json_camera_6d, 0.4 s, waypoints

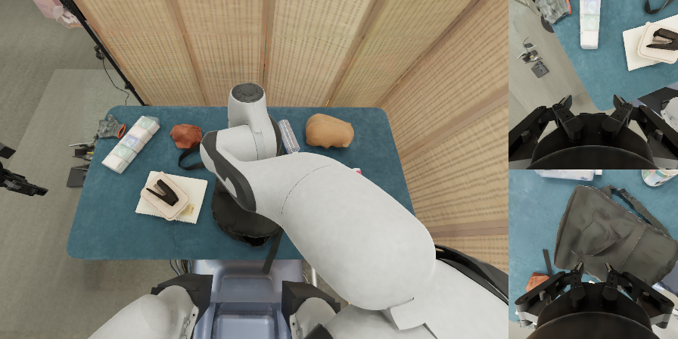R -46 -42 732, -10 38 92, 36 88 -32, 44. L -662 48 601, -1 36 93, 90 41 -14, 85. Camera 835, 1 -36 -93
{"right": {"position": [-0.046, -0.042, 0.732], "rotation": [0.927, -0.304, 0.221, 0.363, 0.876, -0.319], "gripper": 0.044}, "left": {"position": [-0.662, 0.048, 0.601], "rotation": [0.430, -0.841, 0.328, 0.903, 0.405, -0.144], "gripper": 0.085}}

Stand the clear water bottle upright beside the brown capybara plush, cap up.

{"right": {"position": [0.046, -0.063, 0.744], "rotation": [0.902, 0.412, 0.127, -0.346, 0.868, -0.355], "gripper": 0.044}, "left": {"position": [-0.661, 0.048, 0.601], "rotation": [0.430, -0.841, 0.328, 0.903, 0.405, -0.144], "gripper": 0.085}}
